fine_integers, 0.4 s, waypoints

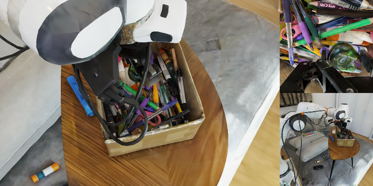R 752 -49 98, 15 -1 -99, 27 96 3, 57. Camera 528 -239 557, 36 29 -89, 65 -76 1
75152,-4865,9807,4042,29652,86,5716

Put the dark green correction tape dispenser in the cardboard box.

75151,-4865,9807,4042,29653,86,8436
